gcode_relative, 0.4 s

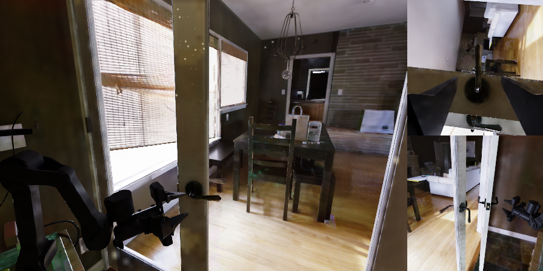R 377 -156 191, 97 -23 8, 6 -10 -99, 66. Camera 27 -608 546, 68 70 -22, 71 -70 0

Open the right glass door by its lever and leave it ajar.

G91 G1 X0.2 Y-0.2 Z-0.3
